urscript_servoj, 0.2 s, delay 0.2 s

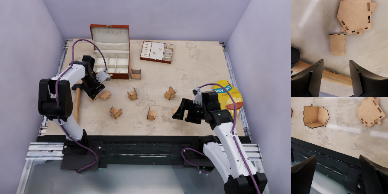R joints 11 39 33 -50 -24 23, 145 -189 118, 41 51 -76, 6 -84 -53, 79. L joints -4 98 64 -50 4 46, 295 301 47, 9 -8 -99, -76 -65 -1, 48. Camera -193 -7 960, 47 0 -88, 3 -100 2
servoj([0.1994, 0.6827, 0.5777, -0.8720, -0.4260, 0.3942]) # right
rq_move(23) # right
servoj([-0.0621, 1.7145, 1.1196, -0.8759, 0.0734, 0.8071]) # left
rq_move(113) # left

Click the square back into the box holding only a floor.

servoj([-0.0591, 1.7160, 1.1096, -0.8696, 0.0912, 0.8050]) # left
rq_move(112) # left
